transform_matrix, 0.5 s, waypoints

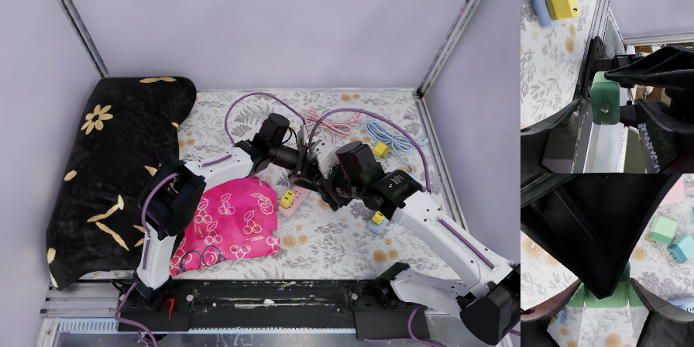R 231 -151 184, 52 38 -77, 70 -70 13, 41. L 251 -136 181, -26 -93 -27, -32 -18 93, 55. Camera -178 19 964, 51 1 -86, 0 -100 -1
right matrix: 0.490 0.699 0.521 0.231 0.603 -0.703 0.377 -0.151 0.630 0.129 -0.766 0.184; gripper: 0.041
left matrix: 0.912 -0.320 -0.258 0.251 -0.327 -0.184 -0.927 -0.136 0.249 0.929 -0.272 0.181; gripper: 0.055

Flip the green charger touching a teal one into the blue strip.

right matrix: 0.487 0.704 0.516 0.228 0.602 -0.699 0.385 -0.151 0.632 0.123 -0.765 0.185; gripper: 0.026
left matrix: 0.914 -0.314 -0.258 0.250 -0.325 -0.187 -0.927 -0.134 0.243 0.931 -0.273 0.179
